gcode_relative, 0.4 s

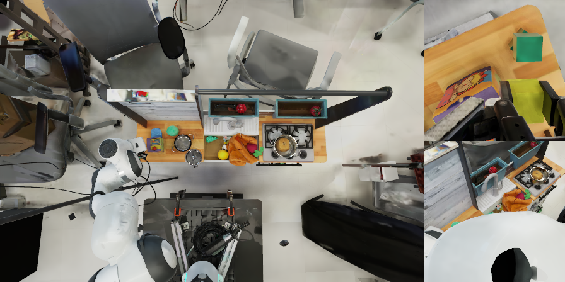R 563 365 242, 1 3 -100, 36 93 3, 29. Camera 528 -16 1308, 10 0 -99, 4 -100 0

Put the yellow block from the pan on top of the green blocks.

G91 G1 X-3.5 Y11.2 Z-1.2 A0.0 B-0.2 C0.7 S0.0
